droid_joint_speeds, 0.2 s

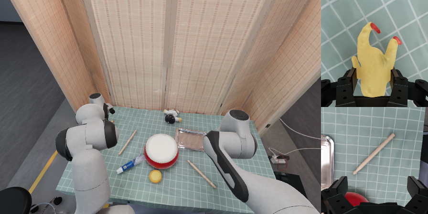R joints 0 -40 1 -153 0 112 46, 329 -247 301, -2 -2 -100, -100 0 2, 85. L joints 15 38 5 -99 -5 136 13, 631 473 62, 0 0 -100, -58 -82 0, 44. Camera -51 50 1059, 68 1 -73, 5 -100 4

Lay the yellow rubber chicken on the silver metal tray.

[0.00, 0.00, 0.00, 0.00, 0.00, 0.00, 0.00, 0.00, -0.08, 0.10, -0.02, 0.34, 0.03, -0.23, 0.03, 0.96]
